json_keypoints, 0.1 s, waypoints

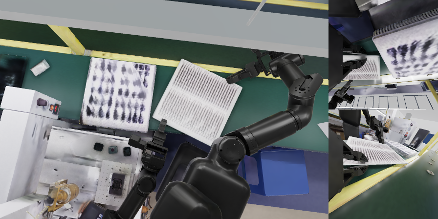R 45 -586 27, 58 63 -53, 2 -65 -76, 12. L 248 -243 22, 17 -76 -63, 1 -64 77, 14. Camera 193 -147 1158, 7 -14 -99, -89 -45 0
{"right": {"points": [-24.3, -661.3, 90.0, 44.5, -575.6, 39.0, 45.0, -596.7, 14.6]}, "left": {"points": [227.1, -151.8, 97.6, 248.0, -253.7, 35.3, 247.5, -232.2, 9.3]}}

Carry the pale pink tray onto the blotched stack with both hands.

{"right": {"points": [-21.7, -661.4, 93.3, 46.4, -579.0, 37.9, 46.9, -592.1, 22.8]}, "left": {"points": [226.3, -151.1, 99.5, 247.1, -249.0, 32.6, 246.8, -236.4, 17.1]}}
